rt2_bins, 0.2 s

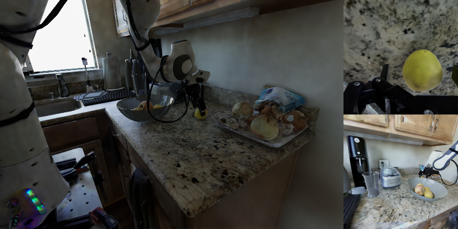R 662 99 44, 32 0 -95, 32 94 11, 88. Camera 114 -480 342, 51 78 -36, 82 -56 -4

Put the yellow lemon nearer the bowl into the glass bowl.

0 130 128 123 128 128 128 0
